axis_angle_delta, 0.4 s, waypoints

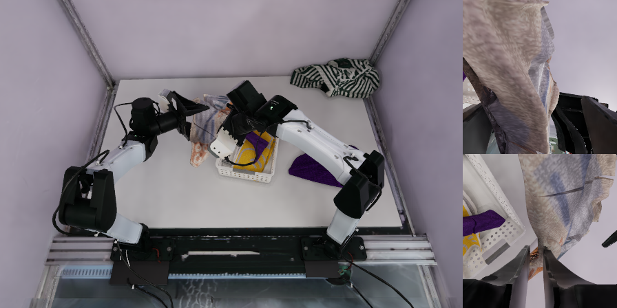R 325 25 260, 29 57 -77, 34 69 64, 9. L 362 101 245, 53 -83 -15, 9 -12 99, 85. Camera -182 -7 953, 50 2 -87, 0 -100 -3

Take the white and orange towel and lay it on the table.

right position: 0.0 0.0 0.0; gripper: 0.0
left position: 0.0 0.0 -0.1; rotation: 0.04 0.21 -0.98 0.5; gripper: 3.2
